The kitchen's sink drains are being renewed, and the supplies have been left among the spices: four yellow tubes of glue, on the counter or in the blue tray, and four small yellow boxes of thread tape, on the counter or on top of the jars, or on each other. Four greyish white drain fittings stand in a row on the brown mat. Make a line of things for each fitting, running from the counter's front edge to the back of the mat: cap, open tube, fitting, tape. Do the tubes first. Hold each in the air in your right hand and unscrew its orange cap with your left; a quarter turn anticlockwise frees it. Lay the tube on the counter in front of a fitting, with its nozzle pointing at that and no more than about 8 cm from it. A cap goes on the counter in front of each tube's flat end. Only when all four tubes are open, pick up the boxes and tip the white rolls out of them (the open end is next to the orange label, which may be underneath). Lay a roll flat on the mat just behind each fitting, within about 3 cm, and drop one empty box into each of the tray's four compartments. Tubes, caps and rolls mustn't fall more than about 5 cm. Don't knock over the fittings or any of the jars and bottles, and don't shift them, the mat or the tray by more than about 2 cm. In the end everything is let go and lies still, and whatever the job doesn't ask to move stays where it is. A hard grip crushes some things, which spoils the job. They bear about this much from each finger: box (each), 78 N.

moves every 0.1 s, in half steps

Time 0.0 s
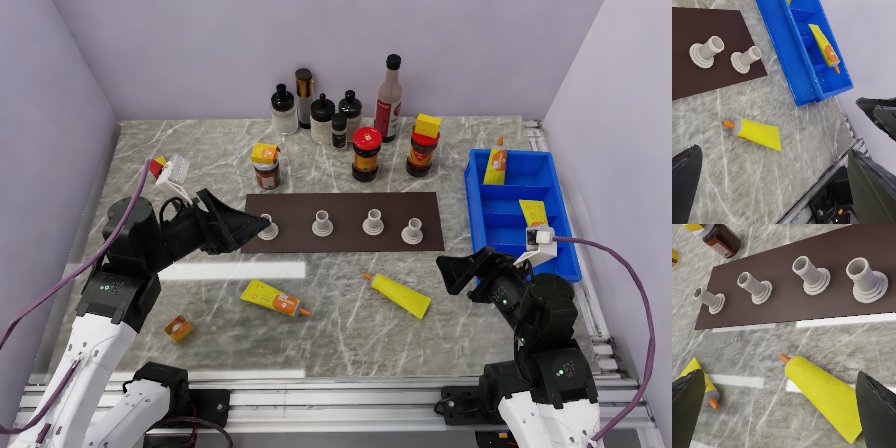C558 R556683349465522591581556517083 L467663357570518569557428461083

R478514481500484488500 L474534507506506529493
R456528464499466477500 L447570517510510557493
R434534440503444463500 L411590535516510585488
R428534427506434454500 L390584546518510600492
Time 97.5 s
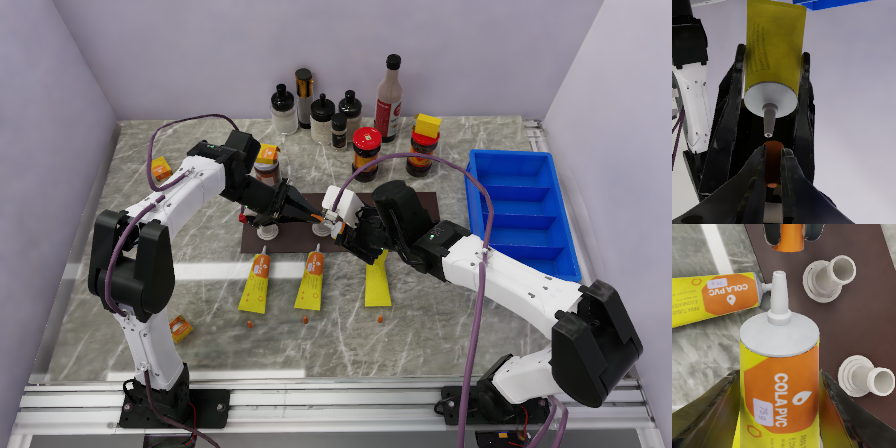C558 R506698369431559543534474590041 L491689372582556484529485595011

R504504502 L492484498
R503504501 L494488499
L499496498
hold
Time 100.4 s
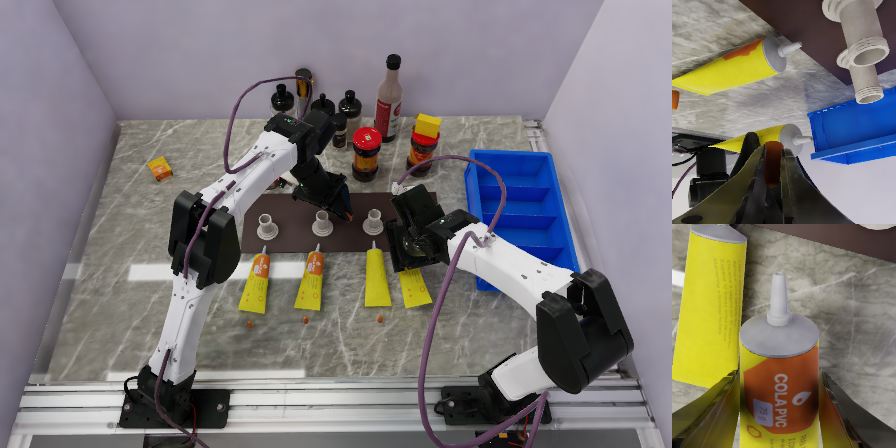C558 R539720366488590542598504520041 L506708386536593491555486582011

R560562498474550493490 L510508505509508514491
R534552502488528496490 L504502502508506509491
R523554502492516495490 L506502501506506506491
R524560492493510493490 L502504499503504505491
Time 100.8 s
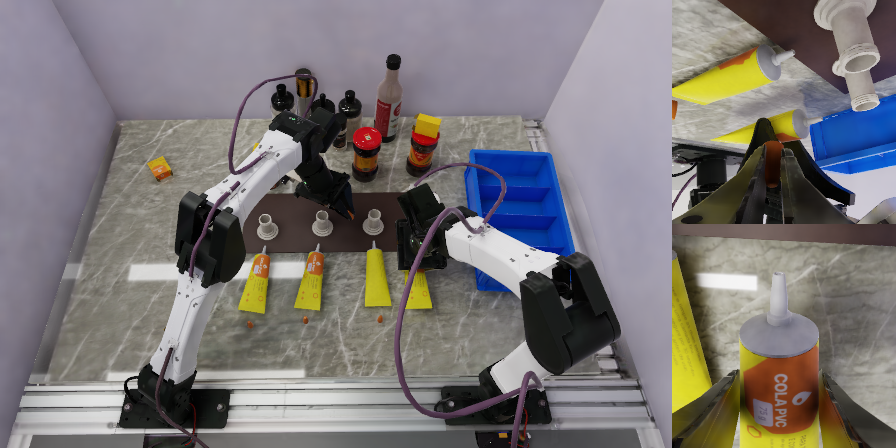C558 R543727367494593537600505505041 L506708387534594493556486582011

R526568481489508490490 L503504498503504505491
R527554478490506492490 L503504498503504505491
R523534483493504493490 L503502498503504505491
R520518490496504493490 L503502498504504502491
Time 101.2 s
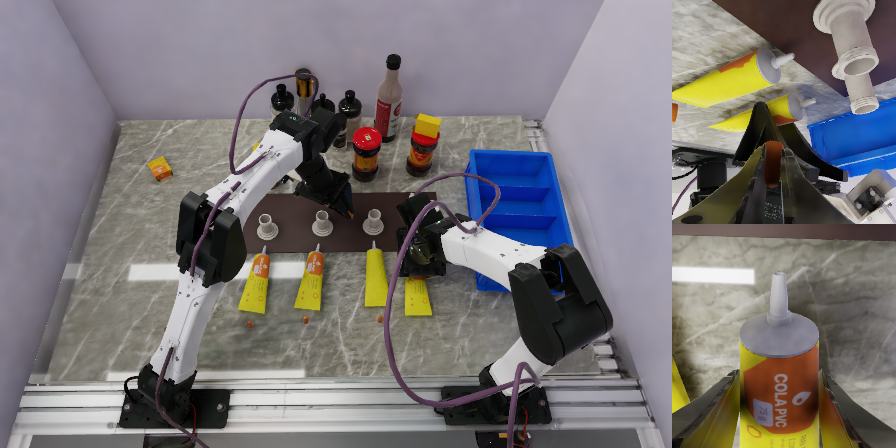C558 R544733366495594535600504503041 L506708387532594494556486581011

R518514491496504493490 L504502495
R520514487496504493490 L502502496
R519514486493502493490
R519514486493502493490
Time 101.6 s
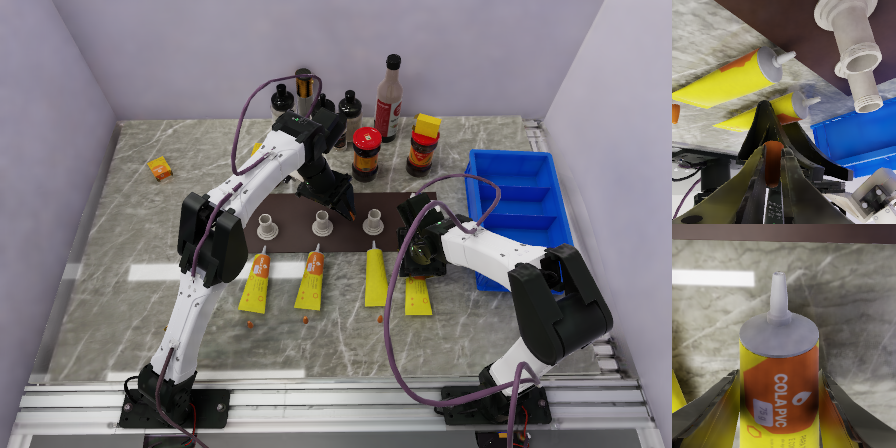C558 R545733366496594535600503502041 L507708387532595494558486580011

R514510489494502494490
R511508488495500496490
R507506489
R504504491 L501496502
